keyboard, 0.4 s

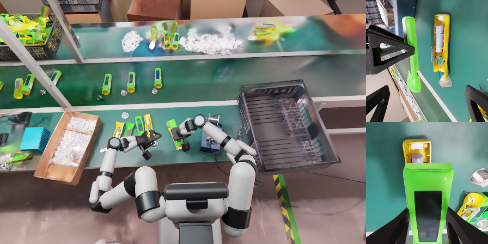R -41 1197 569, -26 95 19, -92 -18 -35, 40. L -159 1166 535, 76 55 35, -55 83 -11, 86. Camera 1303, -1 87 48, 100 1 0

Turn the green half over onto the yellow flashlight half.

R> a2 f16 w2 i1 q1 l5 x40 L> a2 f7 s2 j2 z2
